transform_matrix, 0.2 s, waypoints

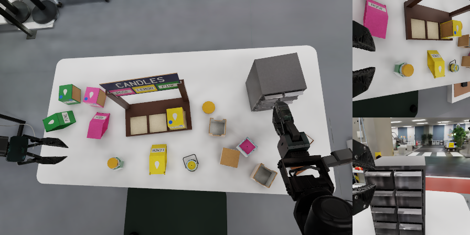R 511 -408 186, 93 14 -35, -34 -5 -94, 27. L 348 317 157, 2 -64 -77, -100 -4 0, 29. Camera 305 -201 861, 24 16 -96, 4 -99 -15
right matrix: 0.145 -0.343 0.928 0.511 -0.989 -0.046 0.137 -0.408 -0.004 -0.938 -0.346 0.186; gripper: 0.027
left matrix: 0.031 -0.999 0.024 0.348 -0.765 -0.039 -0.643 0.317 0.644 0.002 -0.765 0.157; gripper: 0.029

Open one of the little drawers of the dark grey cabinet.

right matrix: 0.145 -0.340 0.929 0.521 -0.990 -0.048 0.136 -0.407 -0.002 -0.939 -0.344 0.185; gripper: 0.026
left matrix: 0.032 -0.999 0.023 0.348 -0.765 -0.039 -0.643 0.317 0.643 0.003 -0.766 0.158; gripper: 0.030
